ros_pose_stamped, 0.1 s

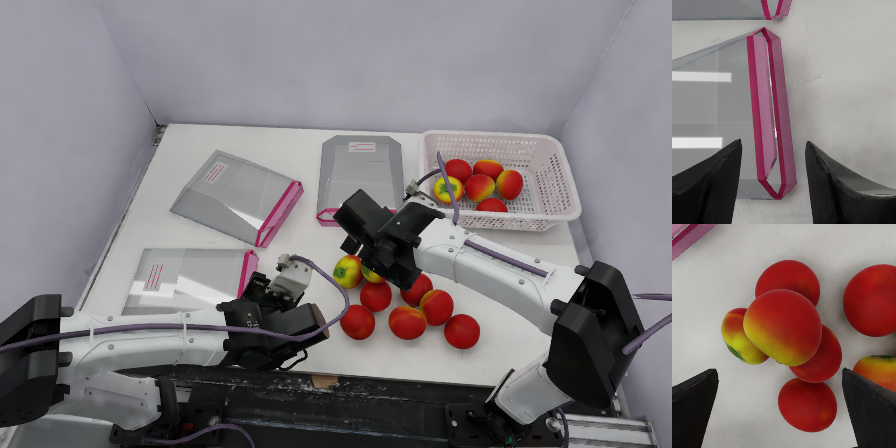R 269 -89 141, 55 -11 -83, -51 -83 -22, 91. L 203 141 113, 85 16 -49, -12 -86 -50, 45. Camera -129 -27 838, 57 3 -82, 1 -100 -3
right_pose: {position: {x: 0.2687, y: -0.0889, z: 0.1411}, orientation: {x: -0.911, y: 0.290, z: -0.291, w: 0.031}}
right_gripper: {position: 0.0910}
left_pose: {position: {x: 0.2031, y: 0.1411, z: 0.1130}, orientation: {x: -0.845, y: 0.179, z: -0.464, w: 0.196}}
left_gripper: {position: 0.0453}

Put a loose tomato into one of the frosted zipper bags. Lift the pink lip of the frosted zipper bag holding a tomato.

right_pose: {position: {x: 0.2682, y: -0.0869, z: 0.1486}, orientation: {x: -0.910, y: 0.292, z: -0.293, w: 0.031}}
left_pose: {position: {x: 0.1995, y: 0.1371, z: 0.1115}, orientation: {x: -0.806, y: 0.196, z: -0.467, w: 0.306}}
left_gripper: {position: 0.0447}
